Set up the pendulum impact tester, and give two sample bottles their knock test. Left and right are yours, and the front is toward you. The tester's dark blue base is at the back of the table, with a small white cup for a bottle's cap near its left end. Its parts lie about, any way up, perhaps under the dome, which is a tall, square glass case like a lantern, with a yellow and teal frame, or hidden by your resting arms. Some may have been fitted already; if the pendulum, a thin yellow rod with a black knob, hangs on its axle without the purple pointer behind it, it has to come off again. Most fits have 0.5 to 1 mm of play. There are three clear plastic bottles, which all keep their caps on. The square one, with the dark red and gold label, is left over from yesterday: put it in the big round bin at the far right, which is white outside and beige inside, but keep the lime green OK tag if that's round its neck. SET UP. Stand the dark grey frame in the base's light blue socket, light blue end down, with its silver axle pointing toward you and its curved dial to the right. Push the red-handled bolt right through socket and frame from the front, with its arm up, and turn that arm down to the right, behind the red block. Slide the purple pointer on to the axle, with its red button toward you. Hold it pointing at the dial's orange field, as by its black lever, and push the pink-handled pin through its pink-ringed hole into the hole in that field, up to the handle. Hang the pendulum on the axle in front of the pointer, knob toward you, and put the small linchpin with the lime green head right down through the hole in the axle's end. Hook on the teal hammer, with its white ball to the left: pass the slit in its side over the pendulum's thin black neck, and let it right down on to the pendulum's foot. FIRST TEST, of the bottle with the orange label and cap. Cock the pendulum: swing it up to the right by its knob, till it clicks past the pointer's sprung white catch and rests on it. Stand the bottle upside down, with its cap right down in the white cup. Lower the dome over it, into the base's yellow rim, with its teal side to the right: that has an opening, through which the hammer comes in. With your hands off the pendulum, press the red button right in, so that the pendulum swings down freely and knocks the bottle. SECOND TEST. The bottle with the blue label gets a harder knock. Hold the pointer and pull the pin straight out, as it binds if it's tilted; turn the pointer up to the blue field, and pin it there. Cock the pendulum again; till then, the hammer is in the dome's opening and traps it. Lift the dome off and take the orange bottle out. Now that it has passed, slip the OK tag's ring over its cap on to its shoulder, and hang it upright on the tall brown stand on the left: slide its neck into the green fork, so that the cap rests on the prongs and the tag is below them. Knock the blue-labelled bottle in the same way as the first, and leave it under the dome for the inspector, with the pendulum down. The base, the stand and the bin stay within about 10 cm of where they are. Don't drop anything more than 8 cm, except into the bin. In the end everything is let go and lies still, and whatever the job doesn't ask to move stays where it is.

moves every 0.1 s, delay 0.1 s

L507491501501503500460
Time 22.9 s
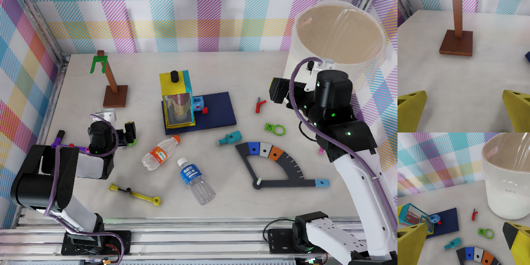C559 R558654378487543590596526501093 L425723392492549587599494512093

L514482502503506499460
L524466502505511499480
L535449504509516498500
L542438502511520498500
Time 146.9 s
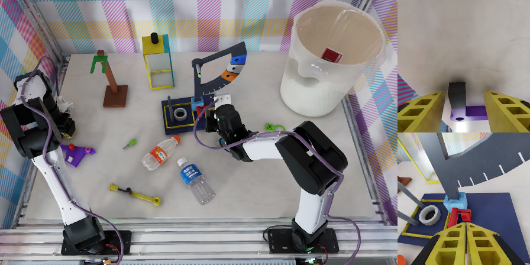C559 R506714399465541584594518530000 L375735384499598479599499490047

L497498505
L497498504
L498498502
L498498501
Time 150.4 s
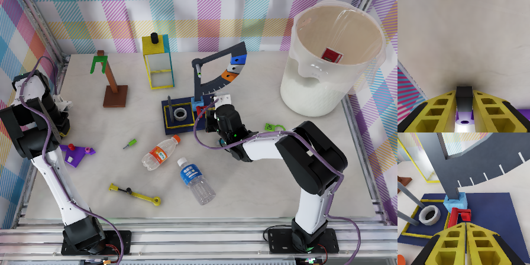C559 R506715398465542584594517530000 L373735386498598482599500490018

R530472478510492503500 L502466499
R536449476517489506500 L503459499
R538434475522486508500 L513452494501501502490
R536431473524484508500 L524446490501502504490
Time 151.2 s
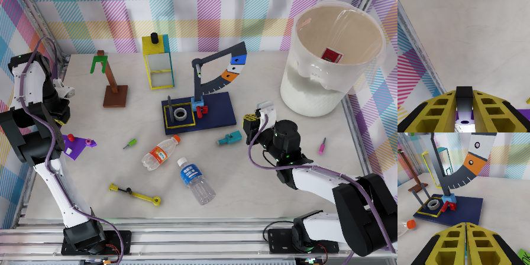C559 R537694380448517584585515550000 L387707382490599487598508482018

R524457461518478502500 L534465465502504512490
R516470462513479500500 L528472470503503512490
R511481464508479499500 L524477474504503512490
R503490472504483499500 L514487483503501509490
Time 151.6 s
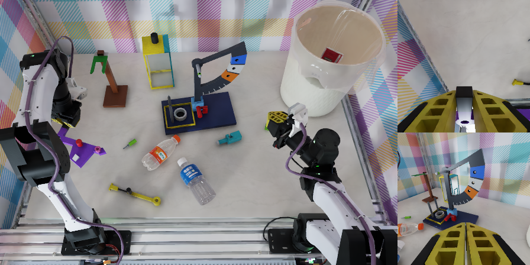C559 R549680371437500578578506563000 L399695372479598493595518476018

R504489474504485500500 L516487486506503511490
R506488475504486501500 L519486488510505514490
R507490479504489501500 L517488492510505513490
R501491485503491501500 L518485506516506514490
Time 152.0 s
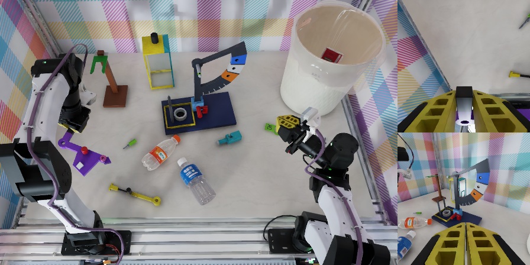C559 R554678366431497573572504569000 L407690364471596498591527469018

R494493489502492500500 L516485517520506515490
R494494492502495500500 L519488528522506516490
R496495495501497501500 L525486538525507515490
R498495497 L515489537522504511490
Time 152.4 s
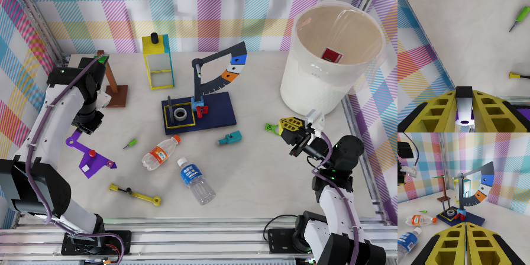C559 R553677364427496568568503573000 L415686367460591514583542464018

R499496498 L515489540522502509490
R499497498 L517488543523502508490
R500498499 L522487546524503508490
L529487549524503507490
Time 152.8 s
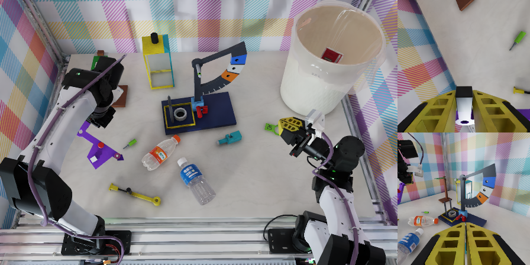C559 R552675363426494567567503574000 L422683374456585530578553465018

L530487551524502506490
L532487553524502506490
L525488547522500504490
L527485545523500503490
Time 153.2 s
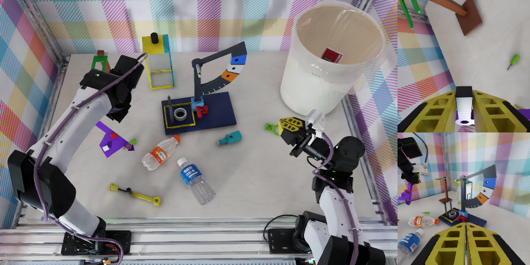C559 R552675363426494567567503574000 L431682383454578543572561468018

L531482544524500502490
L539481546526501502490
L533484540523500501490
L534483538523499499490
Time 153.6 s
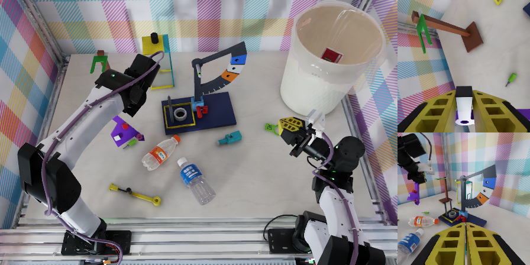C559 R552675363426494567567503574000 L440679389455570555569567472018

L536481536524499499490
L544478538526500498490
L536482533523499498490
L537482530524499496490
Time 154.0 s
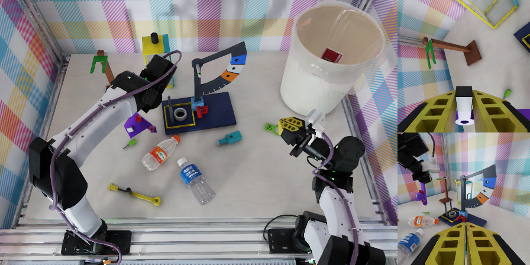C559 R552675363426494567567503574000 L451677394457563565568570477018

L539480528525498496490
L547478527526499495490
L540482525523498495490
L540481522523498493490
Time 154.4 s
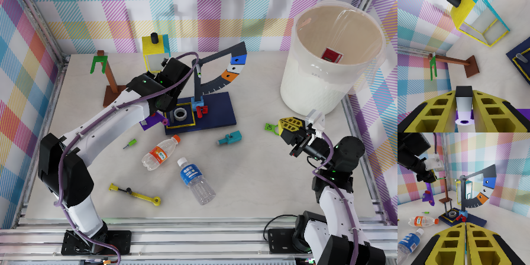C559 R552676363426495567567503574000 L462674397460555574567572483018

L540478520524497492490
L548476518526498491490
L541479517523498491490
L541481513522497491490
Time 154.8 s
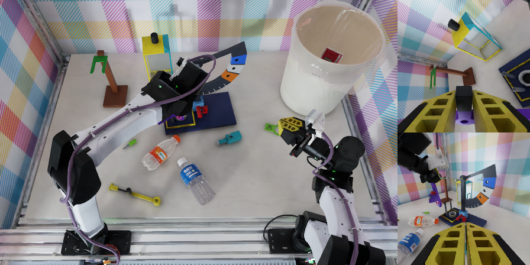C559 R552676363426495567567503574000 L473672399464546581568572489018

L541479510523496490490
L548478508524497488490
L540481507521497488490
L539481504521497487490
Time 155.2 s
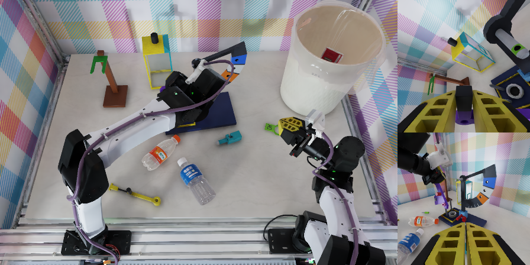C559 R552676363426495567567503574000 L485669398468538587570571494018

L540480502522496486490
L545480498523496485490
L540483499520496486490
L535484501519496485490
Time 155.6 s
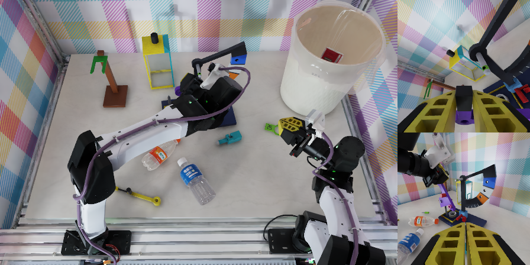C559 R552676363426495567567503574000 L496667395473530591574568500018

L529483503518495485490
L528483503517495485490
L528485502516496486490
L523487502514496487490
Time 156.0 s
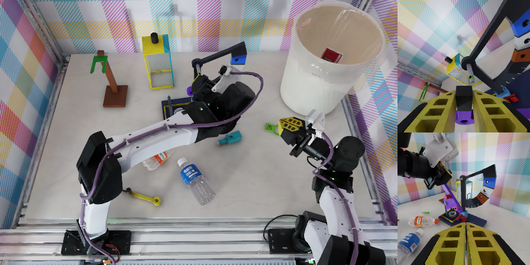C559 R552676363426495567567503574000 L503665394474524594578563505018

L515490507512496489490
L510491512510495490490
L507491514509495491490
L506492516509496492490
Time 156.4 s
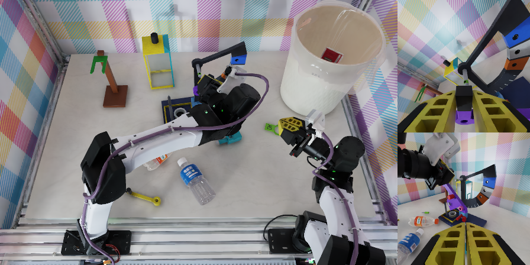C559 R552676363426495567567503574000 L506663394475522594580559507018

L505494516508496493490
L504495518508496493490
L503497517507496494490
L504496515507496493490
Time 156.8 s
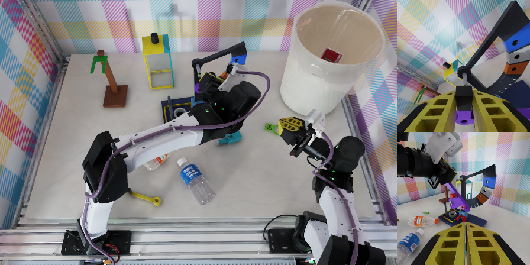C559 R552676363426495567567503574000 L506663396475521595580559508018

L505495512507497493490
L505495511507497493490
L505495510507497493490
L505496510507497493490
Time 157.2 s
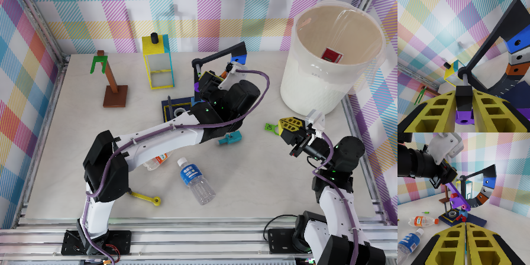C559 R552676363426495567567503574000 L506663397475520595580559509018

L504495509506497493490
L502493507506497493490
L501490504506498493490
L500489502505498494490
